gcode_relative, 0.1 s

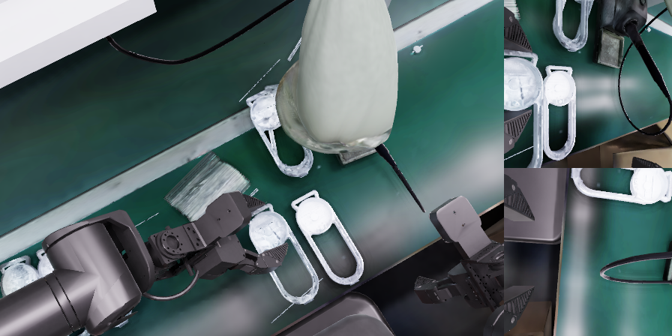R 103 -320 50, 20 -1 -98, 8 -100 2, 81. L 297 -107 61, 0 -67 -74, -100 1 -1, 71. Camera 146 11 1051, 25 -14 -96, -49 -87 0

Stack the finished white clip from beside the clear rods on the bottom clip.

T1 G91 G1 X0.0 Y0.0 Z0.0 A0.0 B0.0 C0.0 S81.6
T2 G91 G1 X-3.2 Y-10.5 Z1.4 A-0.3 B0.0 C-0.2 S57.2
